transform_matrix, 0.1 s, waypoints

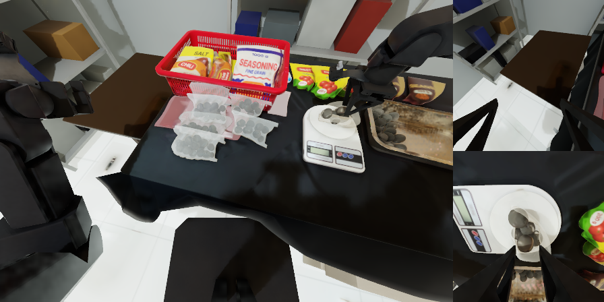R 541 -328 84, 0 0 -100, 97 -26 0, 37. L 497 421 147, 75 38 -54, 34 -92 -18, 99. Base. Camera 217 25 380, 51 0 -86, 1 -100 0
right matrix: 0.255 0.967 0.000 0.541 0.967 -0.255 0.003 -0.328 0.003 -0.001 -1.000 0.084; gripper: 0.037
left matrix: 0.569 0.338 0.749 0.497 0.047 -0.923 0.381 0.421 0.821 -0.182 -0.542 0.147; gripper: 0.099
base: 0.000 0.000 0.000

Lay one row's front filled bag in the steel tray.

right matrix: 0.261 0.965 0.004 0.541 0.965 -0.261 0.007 -0.329 0.008 0.002 -1.000 0.084; gripper: 0.040
left matrix: 0.566 0.342 0.750 0.497 0.050 -0.923 0.382 0.421 0.823 -0.179 -0.539 0.147
base: 0.000 0.000 -0.001
